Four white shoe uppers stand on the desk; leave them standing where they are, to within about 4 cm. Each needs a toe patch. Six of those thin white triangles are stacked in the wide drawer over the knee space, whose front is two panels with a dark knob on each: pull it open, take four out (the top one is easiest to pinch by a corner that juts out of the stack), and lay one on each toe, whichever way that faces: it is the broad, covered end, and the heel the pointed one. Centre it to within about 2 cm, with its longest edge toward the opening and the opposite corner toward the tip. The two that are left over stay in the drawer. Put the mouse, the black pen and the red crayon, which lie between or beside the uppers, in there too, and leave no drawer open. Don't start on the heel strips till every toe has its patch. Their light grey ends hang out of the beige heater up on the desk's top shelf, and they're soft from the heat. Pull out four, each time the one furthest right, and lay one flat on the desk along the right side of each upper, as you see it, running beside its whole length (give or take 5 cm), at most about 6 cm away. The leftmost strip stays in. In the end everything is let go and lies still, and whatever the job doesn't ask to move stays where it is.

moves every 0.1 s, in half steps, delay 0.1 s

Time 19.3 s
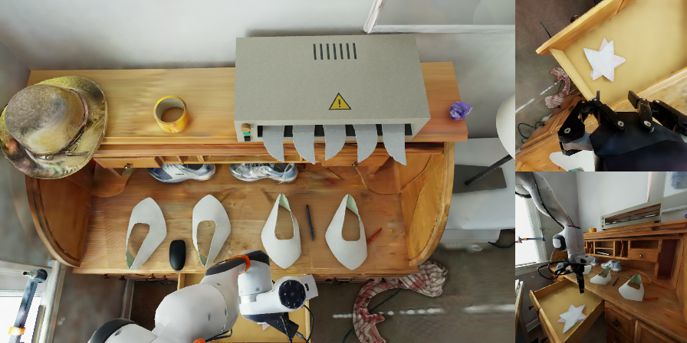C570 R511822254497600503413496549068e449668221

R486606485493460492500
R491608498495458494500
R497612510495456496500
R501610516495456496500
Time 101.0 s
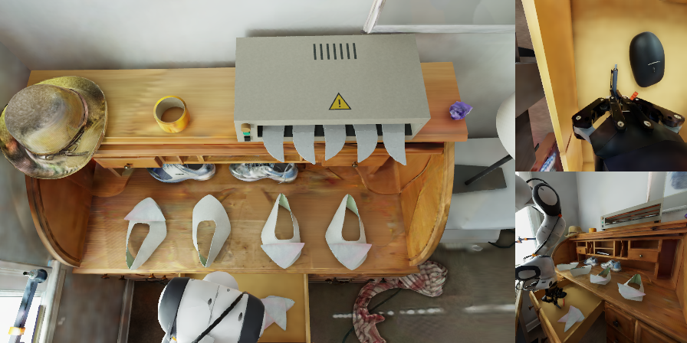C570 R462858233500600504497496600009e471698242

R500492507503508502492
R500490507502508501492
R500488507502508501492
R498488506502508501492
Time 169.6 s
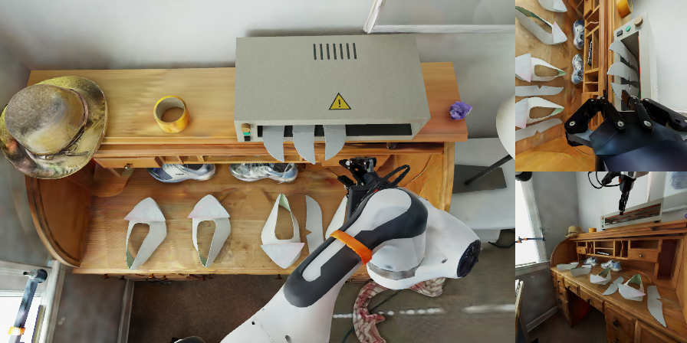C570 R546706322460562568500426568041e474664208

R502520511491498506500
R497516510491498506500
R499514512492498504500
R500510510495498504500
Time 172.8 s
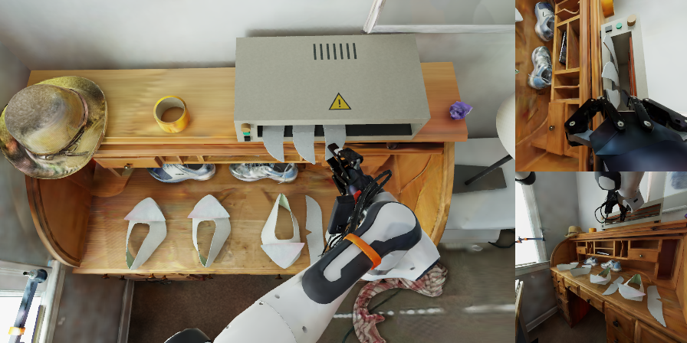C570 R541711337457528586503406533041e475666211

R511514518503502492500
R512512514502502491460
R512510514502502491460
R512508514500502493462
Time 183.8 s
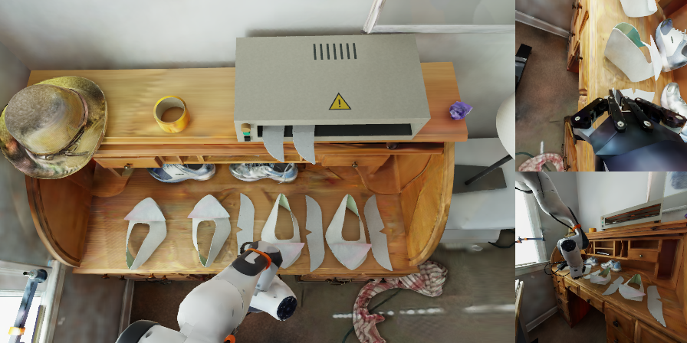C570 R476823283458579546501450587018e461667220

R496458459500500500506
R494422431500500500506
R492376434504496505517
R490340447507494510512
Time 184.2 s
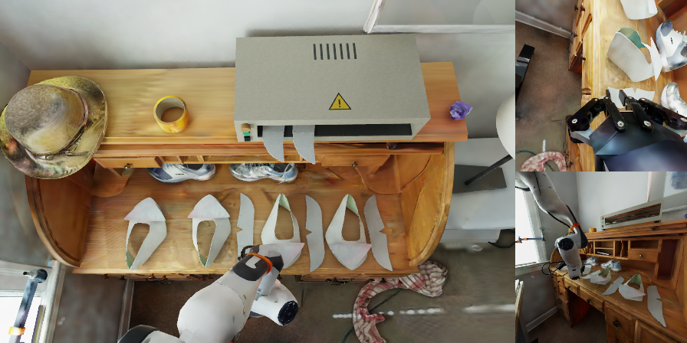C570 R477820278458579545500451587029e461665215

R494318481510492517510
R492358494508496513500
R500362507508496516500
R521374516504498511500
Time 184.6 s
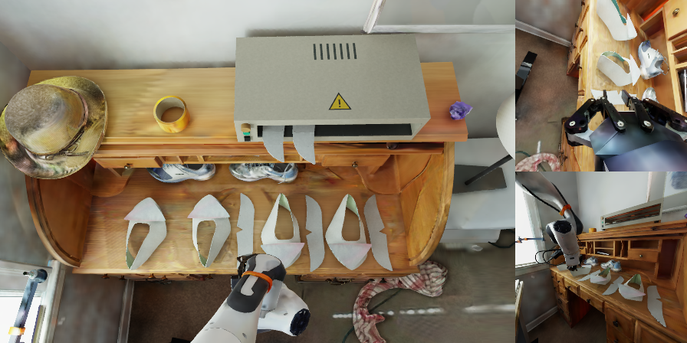C570 R477798276452574547499446584041e461655195

R548370526503498510500
R576366539504500505500
R591366549
R597372551
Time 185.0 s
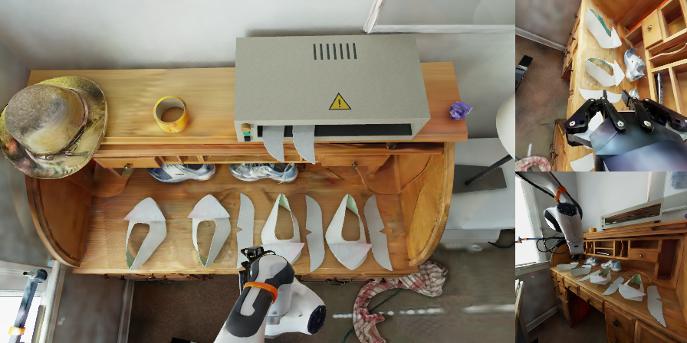C570 R483780281448570549500442582041e461652184

R599378552499502502500
R599382552
R602384551497502500500
R603388553
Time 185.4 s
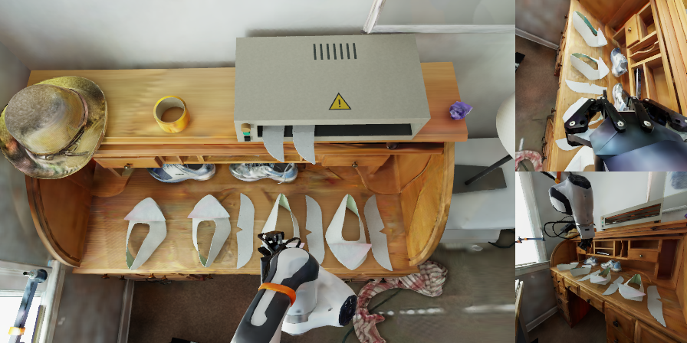C570 R497760289447567552501439579041e462652181

R605394554494500498500
R607400558494500498500
R607404561491500498500
R607406568492500497500
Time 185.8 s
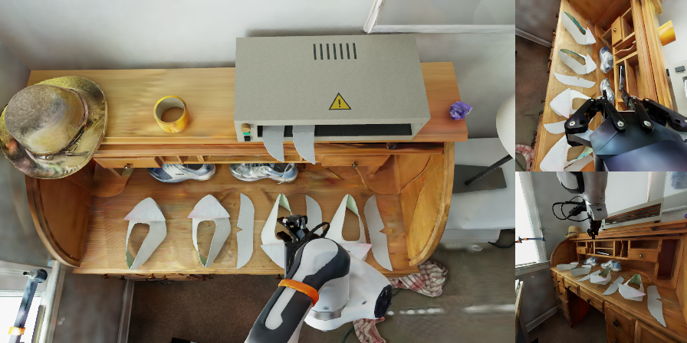C570 R510740296447564555502436576041e463653183

R605408574494500498500
R598412589498500499500
R592414604503500500500
R584418618507500500500
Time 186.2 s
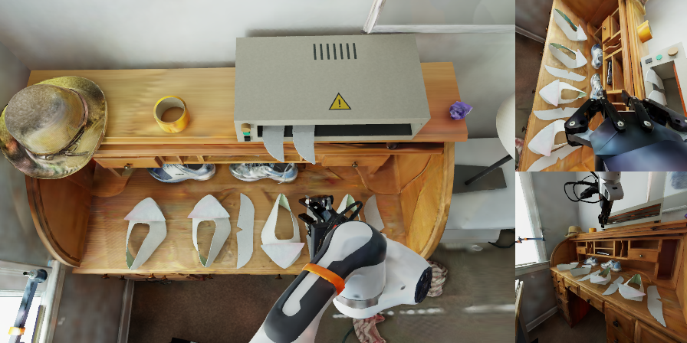C570 R524723305448563557501433574041e467656193

R578424629510500500500
R557456598
R538488566
R521508536492500501500
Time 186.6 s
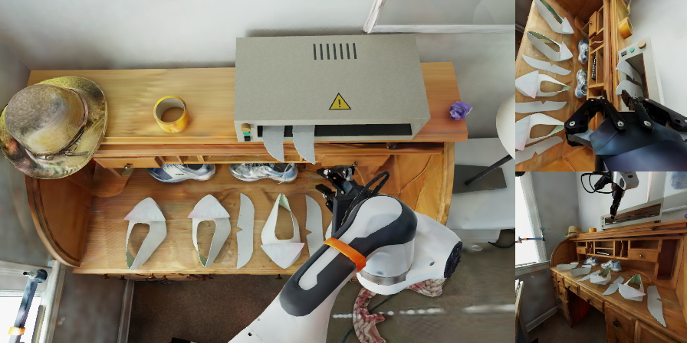C570 R533710319448558562500427568041e472661204

R512510521492502504500
R508506516492502504500
R506506512495502504500
R504506511495502504500
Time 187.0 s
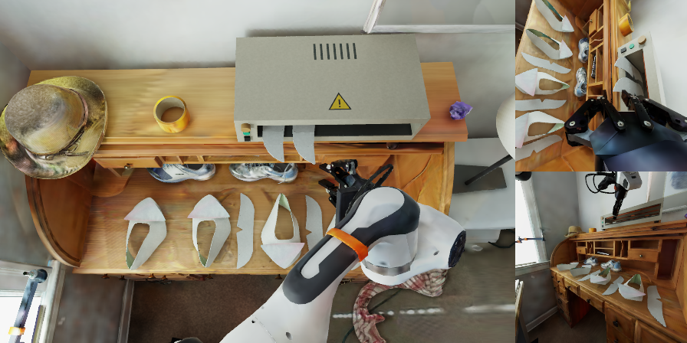C570 R535710321448560561499428570041e474663207

R503506510
R501504506
hold
hold
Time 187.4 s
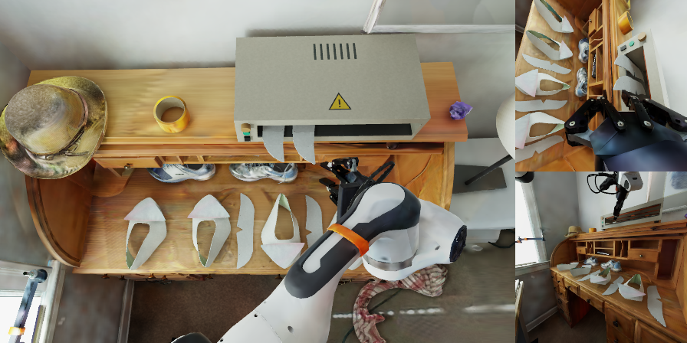C570 R535711322447560560501430571041e475665209

hold
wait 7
R488502503510500500500
R477506510520500500500
R465514516536500499500
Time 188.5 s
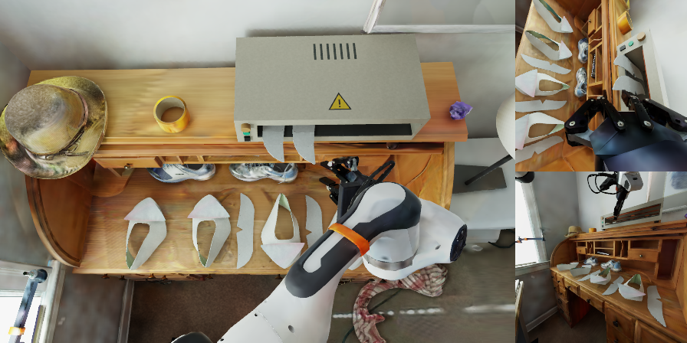C570 R535711323447559561501429570041e475665209

R456522522545502496500
R449528522551502496500
R444528521554504495500
R454524525544504495500
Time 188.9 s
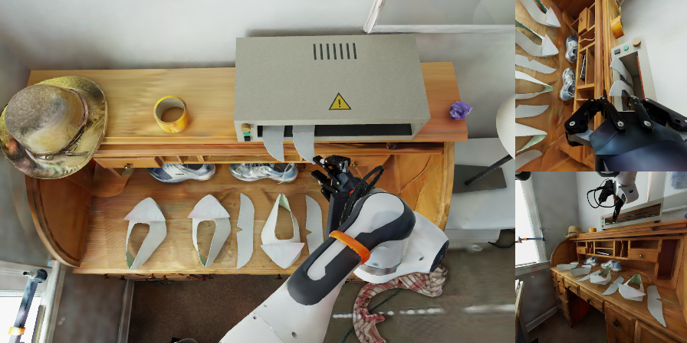C570 R530712328446544571502416553041e473663207

R468520526535504494500
R481514526525504494500
R491508518516504492500
R498508519510504493500
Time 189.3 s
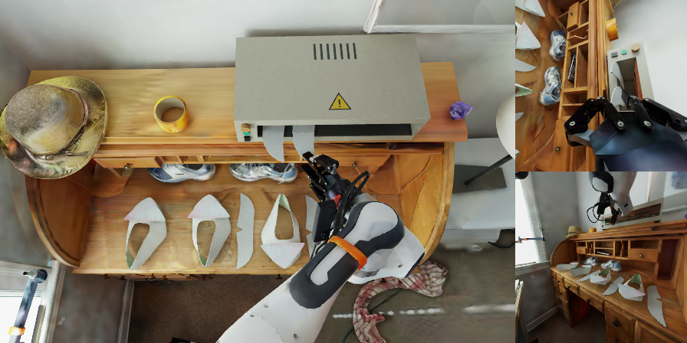C570 R525714332445530578503408538041e472662206

R503510520509504492500
R504512521508504493500
R505518524508504493500
R508520526506504492500
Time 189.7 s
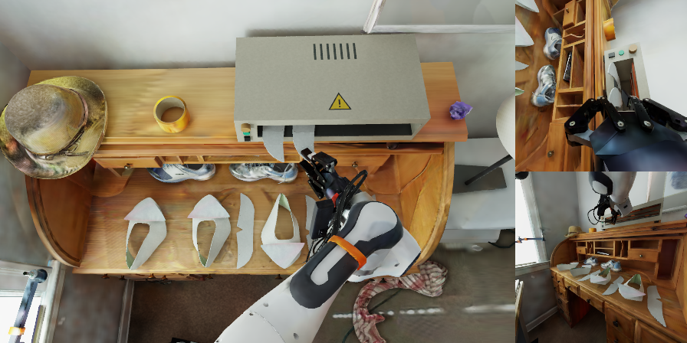C570 R524713334445527579503406534041e472662206

R510522527506504492500
R510520523503504492500
R511518518502504491500
R511516516502504491460
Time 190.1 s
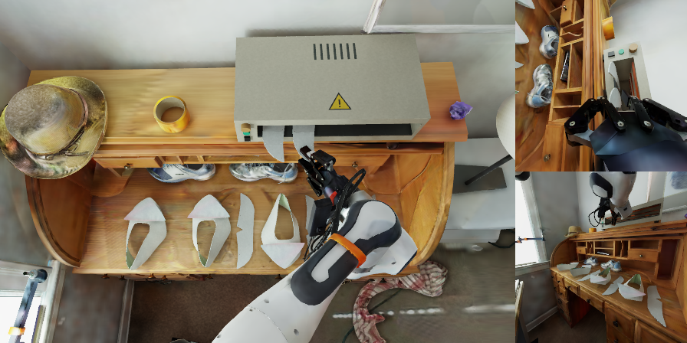C570 R523713336445525580504405532041e472663207

R511514516502504491460
R512514514502504491462
R512516514502504491473
R509514512500502493482
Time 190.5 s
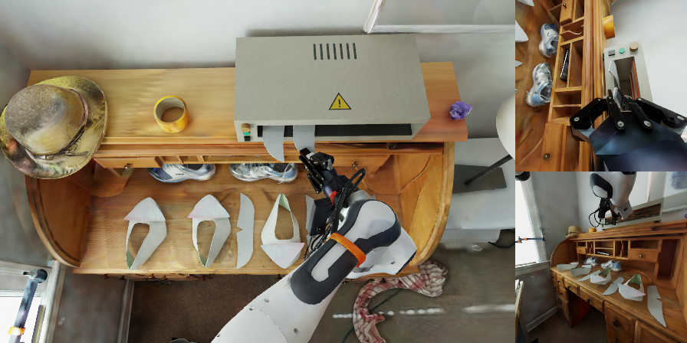C570 R524714337446525581503405531013e472663208

R506510509499502494493
R504508505
R503504502
hold
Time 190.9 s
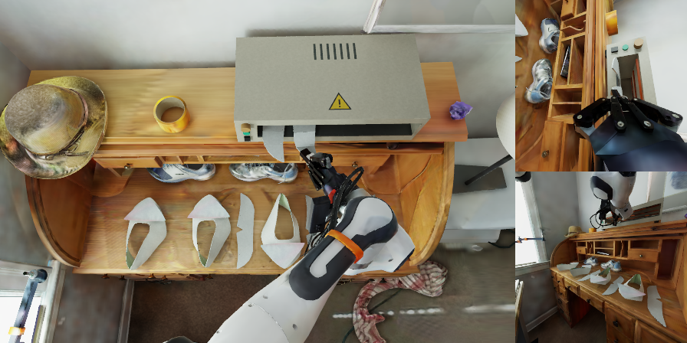C570 R524715338448526581500405531004e472663209

hold
hold
hold
hold
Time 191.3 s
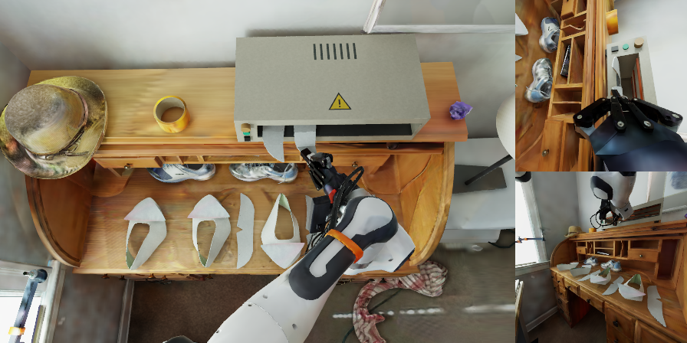C570 R525715338448526581500405531004e472663209

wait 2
R497498480497500500497
R498496463494500501497
R496492435492500501497
R490488410488498503497
R483480390486498505497
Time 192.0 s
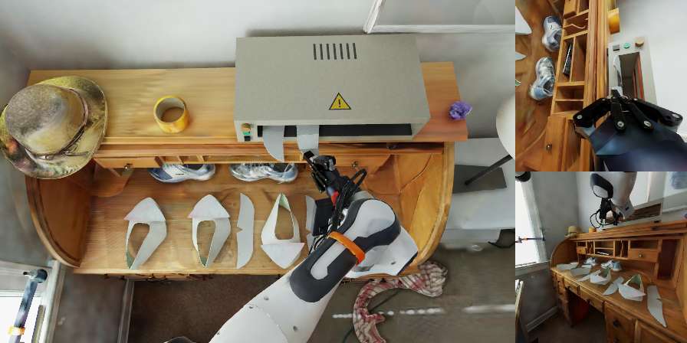C570 R527716335449529581499405533004e472663207

R476476379485498506497
R469478374482496507497
R466482372480496507497
R463486402484496508497
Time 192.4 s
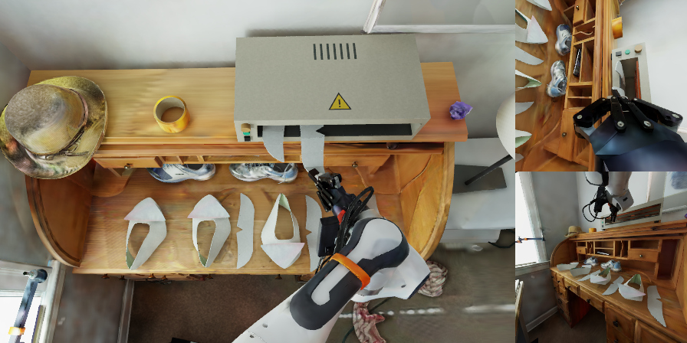C570 R529714322450535579498408540004e470658199

R463490402481498508497
R463496400476498509497
R467498418480498507497
R469496409477498508497
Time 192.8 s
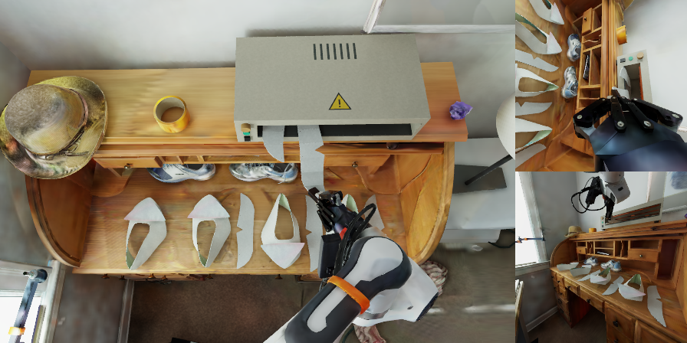C570 R528714310450542575499412548004e468655191

R469498402474498508497
R470498417478498506497
R458498413477498508497
R447500408475498506497
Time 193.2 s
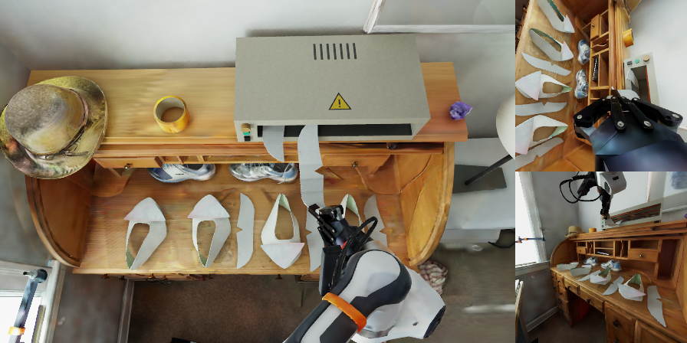C570 R527715300450550571499418558004e466653184

R420504420477498508497
R397504437481498506497
R408500459488498506497
R404502475492500504497
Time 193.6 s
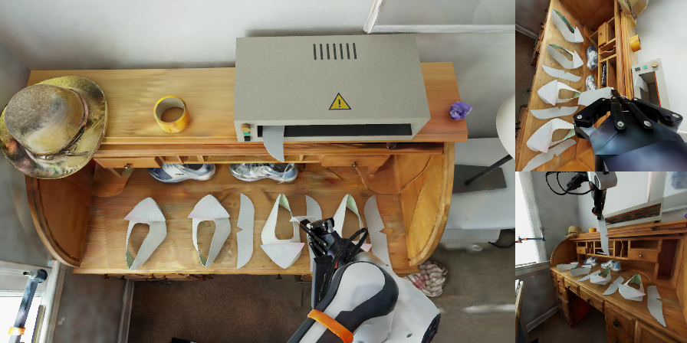C570 R520717291448556564500425566004e463652176

R401506485493502502497
R420506487
R411506488
R406506489
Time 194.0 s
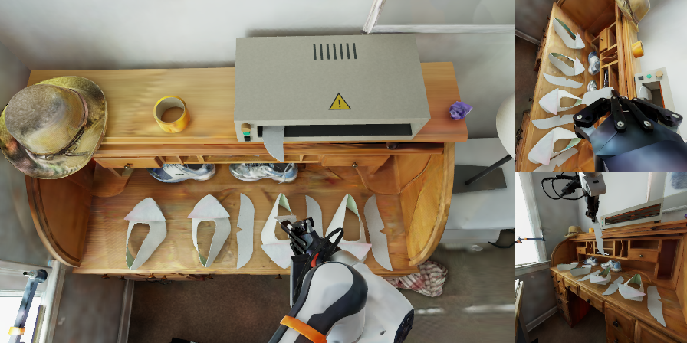C570 R509718292447557563501426568004e459651170

R422504487
R412504487496502499497
R407504487
R424502485
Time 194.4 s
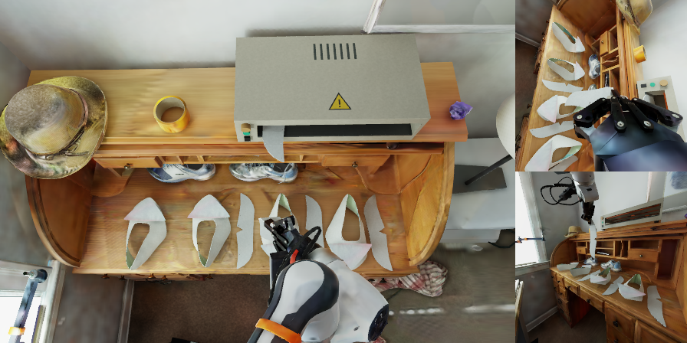C570 R499720293447558562500427568004e457651165

R417504488496502499497
R411504488
R427502488
R417504490496502502497
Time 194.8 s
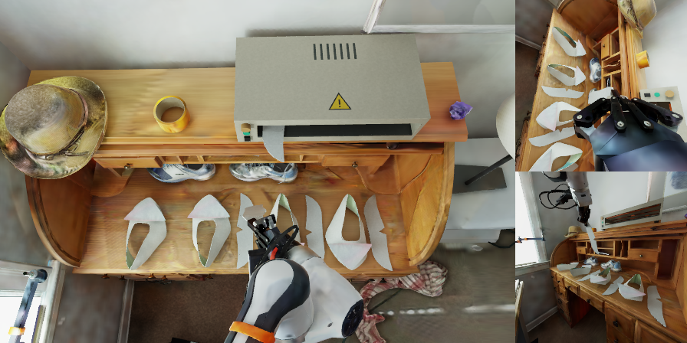C570 R488722294447559561500428569004e454651160

R412504491
R427500490
R419502494497504500497
R412502494
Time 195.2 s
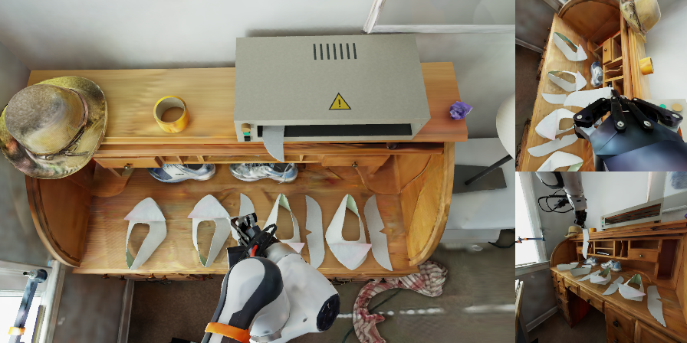C570 R478723295447560560499429571004e452652157

R428500493
R420502493
R415504494498504503497
R432502491
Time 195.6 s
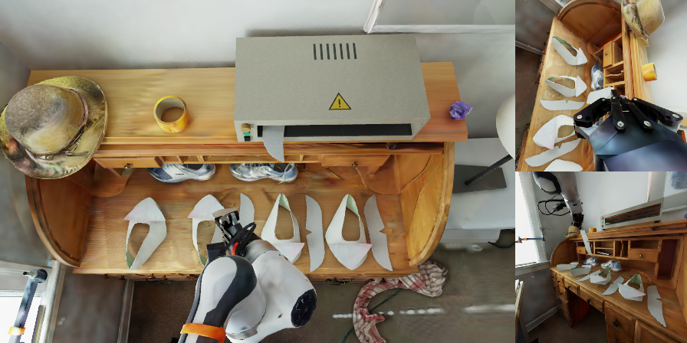C570 R468725296447561559499430571004e451652155

R423504492
R418506496497504500497
R432504494
R426508499
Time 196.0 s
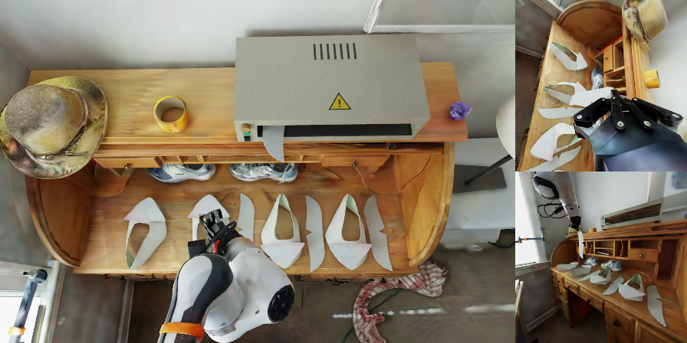C570 R457726298447561558499431572004e450653153

R422512501496506502497
R438508499496506502497
R430514503496504502497
R427518510494504501497
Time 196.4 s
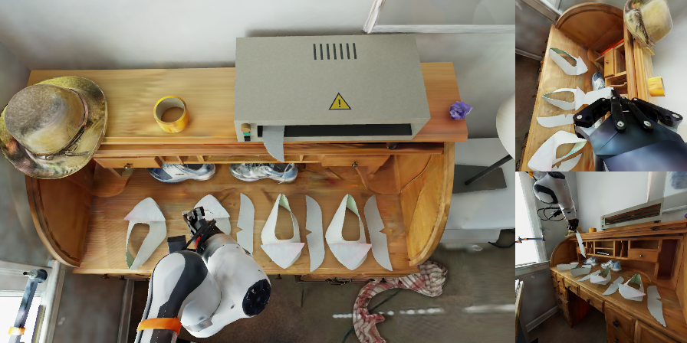C570 R447728300447562558499432573004e449653154

R442516507
R438526516494504501497
R435532524494504501497
R448528519494504501497
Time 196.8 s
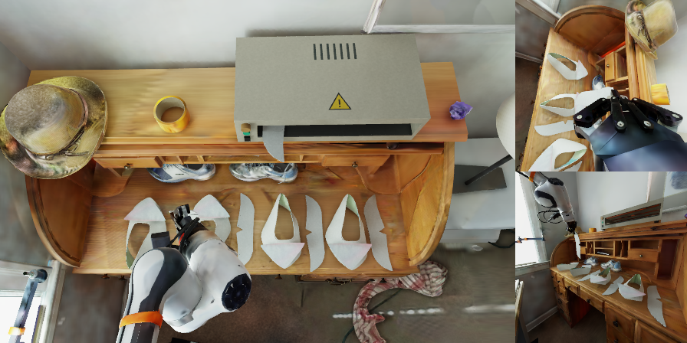C570 R438730302447563557500433574004e449652155

R444534528493502500497
R441534538493502500497
R454524535494502501497
R449532544493502502497
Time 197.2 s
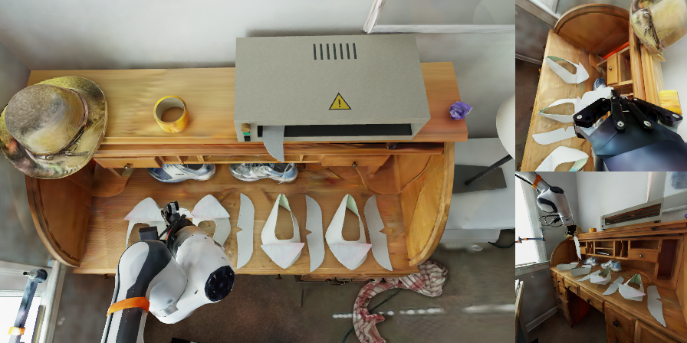C570 R430736305447564555499434576004e449651161

R447538550493504502497
R458530543494504501497
R457538550494502501497
R460544557494502501497
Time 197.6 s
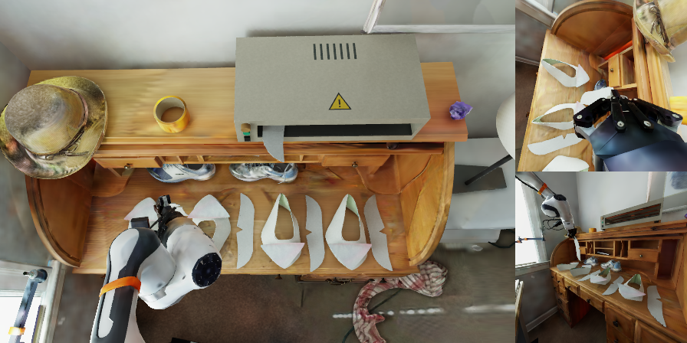C570 R423741310448566554500437577004e448651170

R468534549
R471544556494500501497
R474552561
R480538550
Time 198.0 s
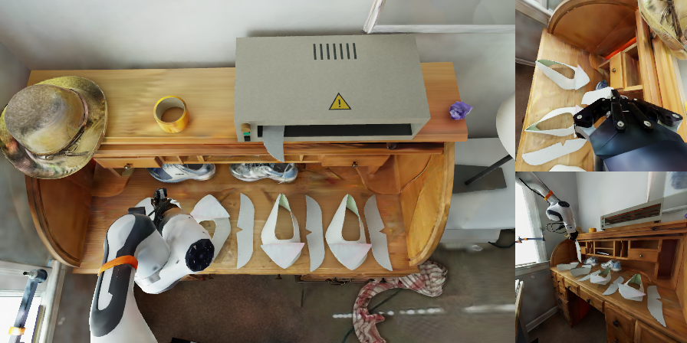C570 R419748316448568552501440580004e448651180

R485548556498500499497
R488554563497500500497
R489540552
R491548558
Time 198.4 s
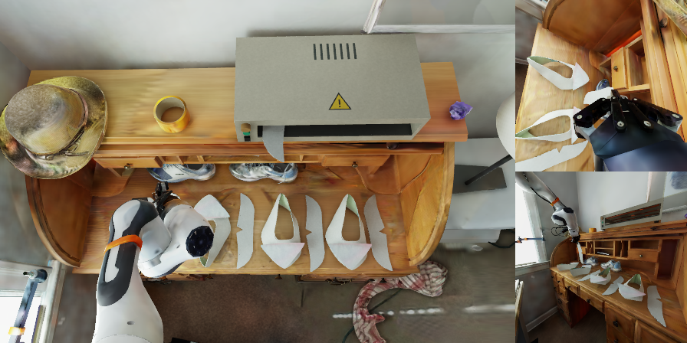C570 R418756323448569550501442581004e447653191

R493554562500500500497
R494540551
R495546524
R494552495500500500497
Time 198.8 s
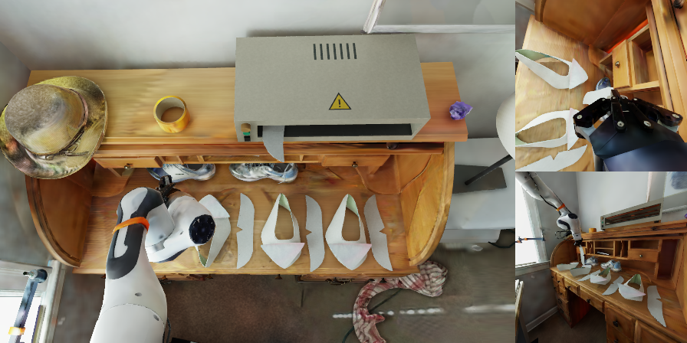C570 R418764330448570549501443582004e447656201

R494548461
R494546435
R494530438
R494526425
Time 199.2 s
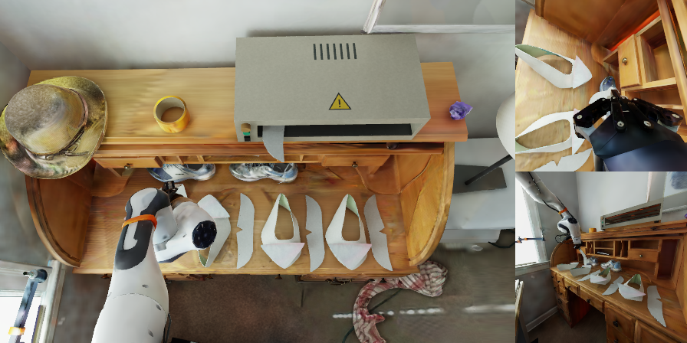C570 R418772327448570549502443582004e446657204

R492524417498498499497
R494512428
R494516421
R495520416500498500497
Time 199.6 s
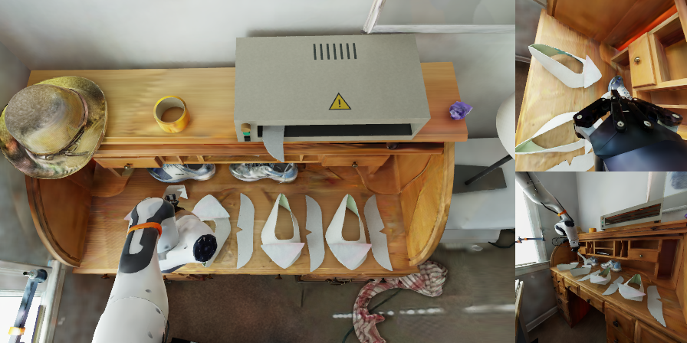C570 R417779318448571548502445583004e446657203

R494512428
R494522425500498500497
R493528422499498502497
R494520435
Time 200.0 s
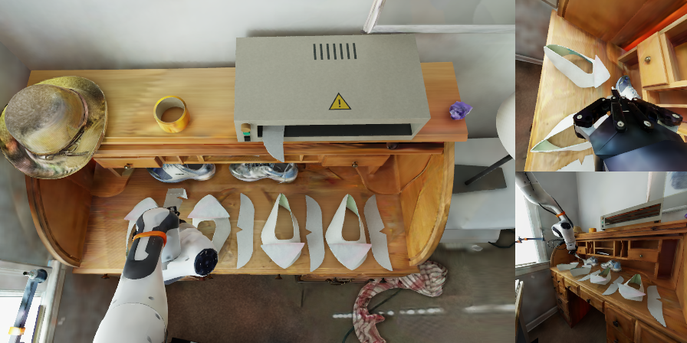C570 R417785310448571547502446584004e446656201

R493528432499498502497
R490534433499498502497
R489524444
R490534443
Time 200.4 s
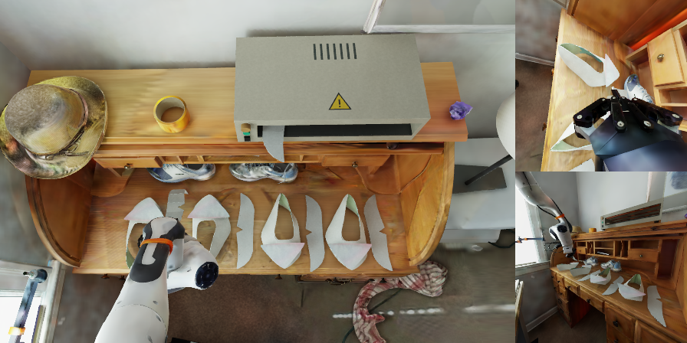C570 R418791302449573546502448585004e446656201

R489546442499496502497
R489536454
R488548453
R488556453499498504497
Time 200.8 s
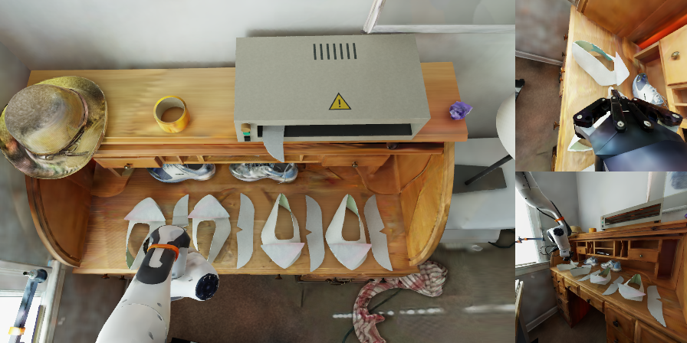C570 R418798294449574544501449586004e446657203

R486544462
R488552459
R489554462
R488544469
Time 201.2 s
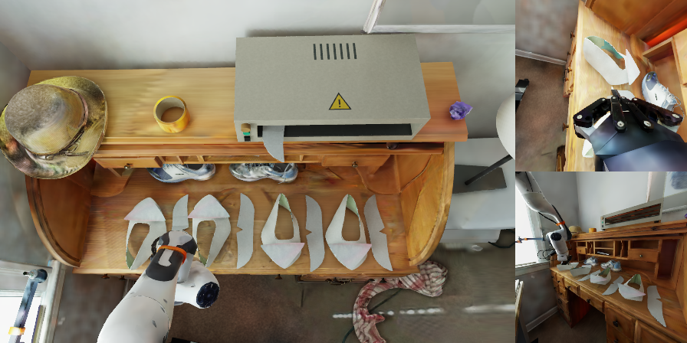C570 R418807289450575543501450587004e445659207

R492544471
R491540476502498504497
R491536478
R492530481
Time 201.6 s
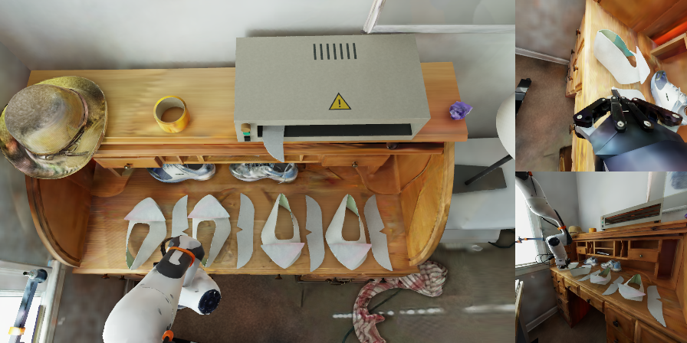C570 R418815284449575543501451587004e445662213

R491518488
R490514493
R491510496504498505497
R490508497504498505497
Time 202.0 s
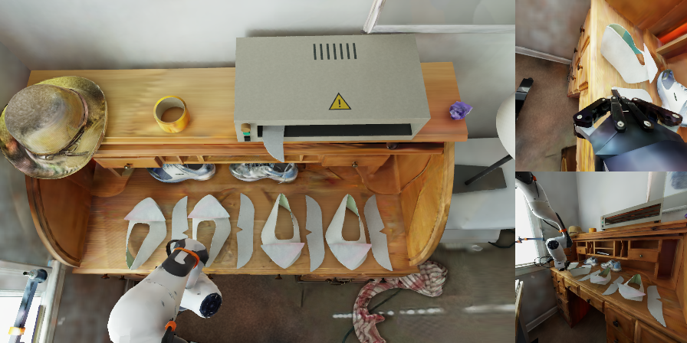C570 R418820282449575542501451587004e445664216

R490510497
R490512500
R490512500
R490506503
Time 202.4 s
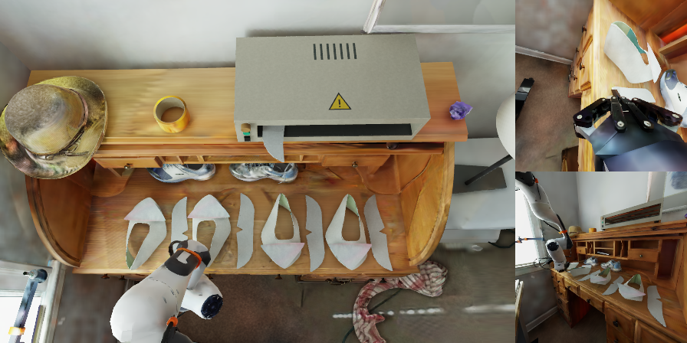C570 R418822281449575542500452588004e445665218

R490502503
R491496506
R491494506
R491492506
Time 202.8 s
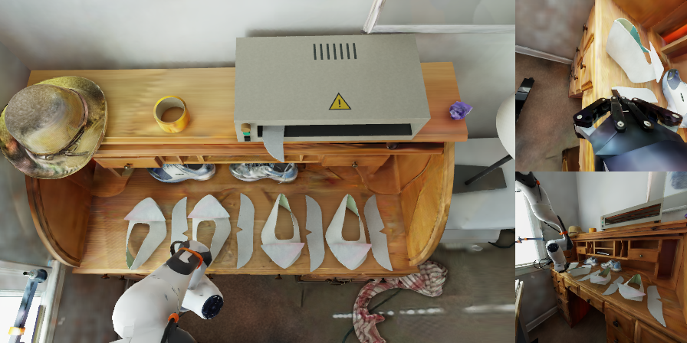C570 R418823280449575542500452588004e445666219

R491492506
R492492504
R494494501
R497496500
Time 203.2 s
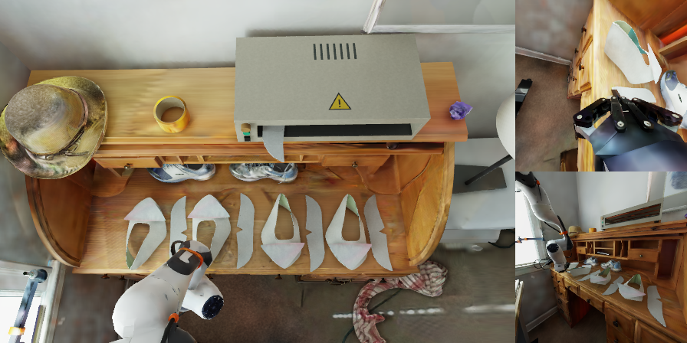C570 R417823281448574543501450587004e445666219

hold
hold
hold
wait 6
R500498497500500500519
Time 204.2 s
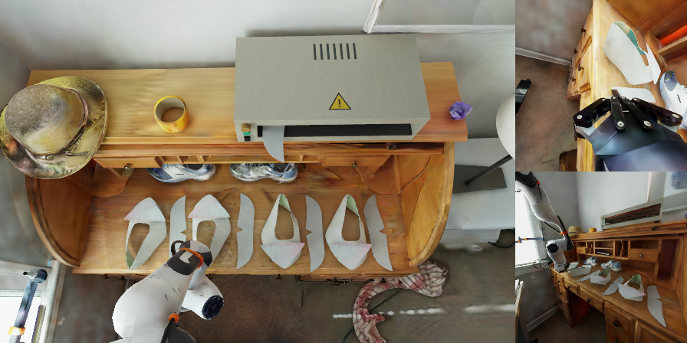C570 R416823281447573543501450587004e445666219

R499498494500500500519
R499494492500500500518
R498492489500500500508
R500456463500500500506
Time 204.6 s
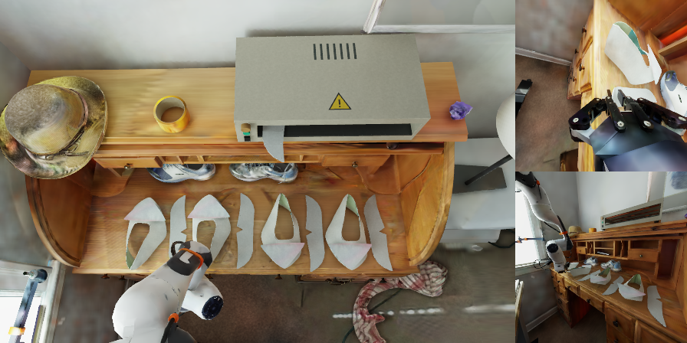C570 R416823280447574542501451587023e445666218

R500420437501500498506
R500396443499500494524
R501384458494502491519
R502390487489502484539
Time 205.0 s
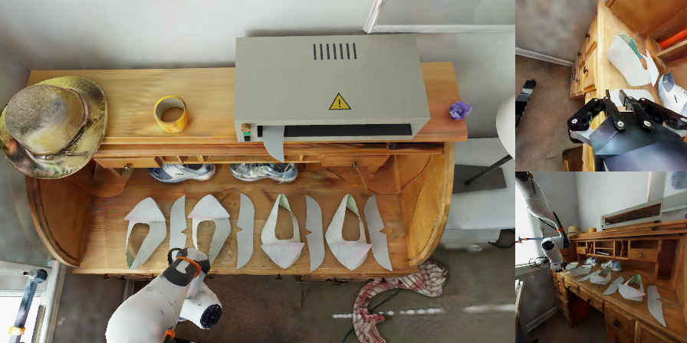C570 R416817274448574542500451587032e445661211

R503402512486502479531
R504416528482502477540
R505426536484502475534
R506450532487504480525
